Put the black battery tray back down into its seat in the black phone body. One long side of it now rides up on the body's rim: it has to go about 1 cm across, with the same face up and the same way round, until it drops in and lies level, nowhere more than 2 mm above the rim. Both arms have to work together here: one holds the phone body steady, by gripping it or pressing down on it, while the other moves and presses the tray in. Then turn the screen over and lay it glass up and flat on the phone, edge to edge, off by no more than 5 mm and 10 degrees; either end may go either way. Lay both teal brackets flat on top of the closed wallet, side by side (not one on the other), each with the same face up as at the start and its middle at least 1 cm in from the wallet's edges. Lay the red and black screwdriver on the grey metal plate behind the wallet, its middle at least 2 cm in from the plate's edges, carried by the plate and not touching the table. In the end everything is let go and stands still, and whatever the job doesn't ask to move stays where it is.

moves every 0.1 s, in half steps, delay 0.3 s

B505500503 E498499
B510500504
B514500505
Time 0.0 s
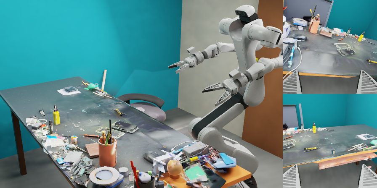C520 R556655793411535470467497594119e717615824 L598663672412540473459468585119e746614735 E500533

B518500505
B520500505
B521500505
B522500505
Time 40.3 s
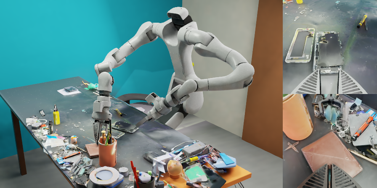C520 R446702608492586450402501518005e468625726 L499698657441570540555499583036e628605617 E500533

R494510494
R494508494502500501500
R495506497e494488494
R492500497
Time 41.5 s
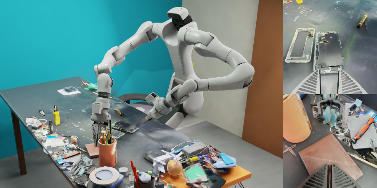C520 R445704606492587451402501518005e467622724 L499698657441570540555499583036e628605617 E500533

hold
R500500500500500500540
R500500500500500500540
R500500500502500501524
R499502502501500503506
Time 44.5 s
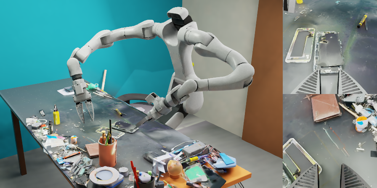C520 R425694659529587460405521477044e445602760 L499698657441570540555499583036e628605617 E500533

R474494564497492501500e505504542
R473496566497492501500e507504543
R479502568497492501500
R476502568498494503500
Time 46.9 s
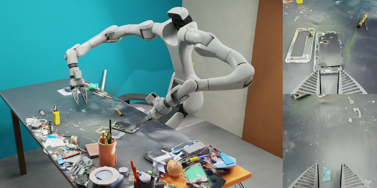C520 R404698734527587459412504452044e457600801 L499698657441570540555499583036e628605617 E500533

R496498507
R500500507499498502500
R501502506
R499502509499500502500
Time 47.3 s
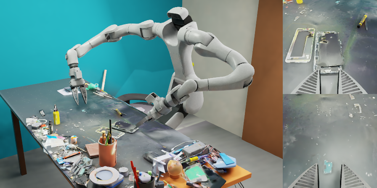C520 R402698737525587457412501452044e457599802 L499698657441570540555499583036e628605617 E500533

R500502507
hold
hold
hold
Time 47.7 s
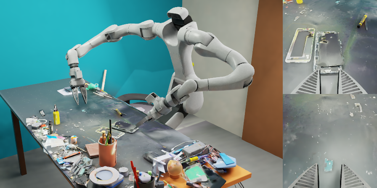C520 R402698738524587457413500451044e457599802 L499698657441570540555499583036e628605617 E500533

hold
R508514488497500501495
R512524482497502501495
R515526481500502500494
R509516487501502498494
R506514492501502498494
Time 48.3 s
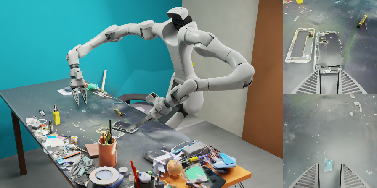C520 R402700737524587456412499452041e458600803 L499698657441570540555499583036e628605617 E500533

R504514491
R504514493
R506512492
R504510493
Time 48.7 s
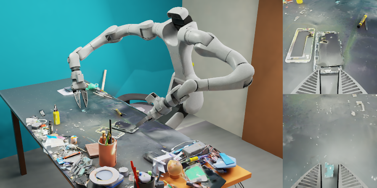C520 R404704734523587456412500453032e458601803 L499698657441570540555499583036e628605617 E500533

R502510494
R501510496
R501508496
R501504496e495492497
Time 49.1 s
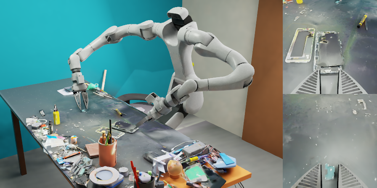C520 R405706734523587456412500453032e458601802 L499698657441570540555499583036e628605617 E500533

R499502497e495490497
R494496494
R496496495
R496498495
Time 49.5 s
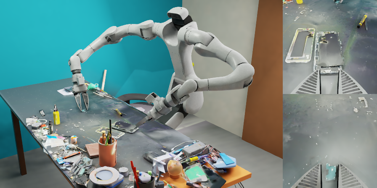C520 R405708734524587456412500453032e458601802 L499698657441570540555499583036e628605617 E500533

R495498497
R497498498
hold
hold
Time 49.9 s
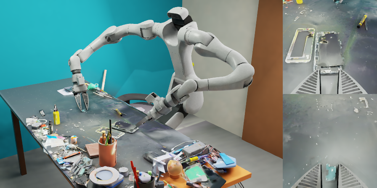C520 R405708734524587456412500453032e457601801 L499698657441570540555499583036e628605617 E500533

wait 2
R500500500500500500495
R500502500500500500495
R500502500500500500494
R502502501500500500494
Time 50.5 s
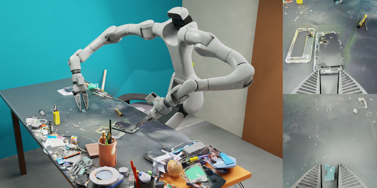C520 R405708733523587456412500453031e457601801 L499698657441570540555499583036e628605617 E500533

R502504501500500500494
R502504501500500500494
R502504501500500500494
R502504501500500500494
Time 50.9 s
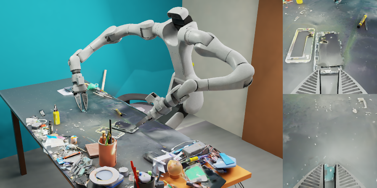C520 R405708733523587456412500453021e457601801 L499698657441570540555499583036e628605617 E500533

R500502500500500500495
R500502500500500500495
R500502500500500500495
R500502500500500500495
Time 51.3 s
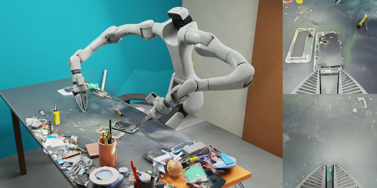C520 R405708733523587456412500453012e457601801 L499698657441570540555499583036e628605617 E500533

R500502500500500500495
R500502500500500500509
R500500500
R500498500
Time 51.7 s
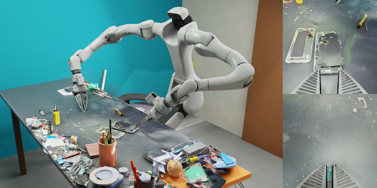C520 R405708733523587456412500453010e457601801 L499698657441570540555499583036e628605617 E500533

R500494500
R500492500
R499494502
R499496502
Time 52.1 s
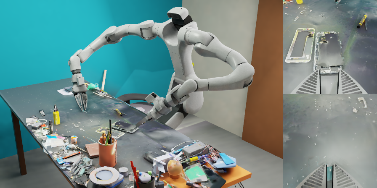C520 R405708733523587456412499453011e458601801 L499698657441570540555499583036e628605617 E500533

hold
R496498502
R496498502
R496498502
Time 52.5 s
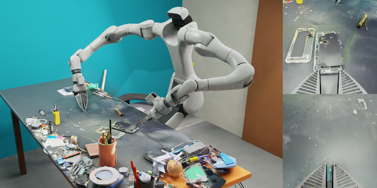C520 R405707733523586455412500453011e458600802 L499698657441570540555499583036e628605617 E500533

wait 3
R500496500
R500490500
R508468467497502493500
R513450434494506487500
R513456415492506487500
R516474419493506488500
